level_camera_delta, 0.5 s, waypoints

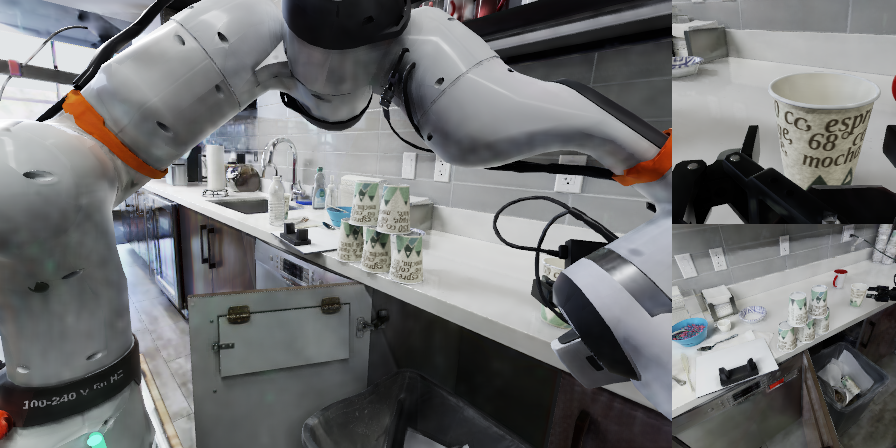R 416 206 535, 28 5 96, 96 2 -28, 88. Camera 297, 1 21 98, 100 -3 0

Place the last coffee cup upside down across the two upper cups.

R520518547501503497500
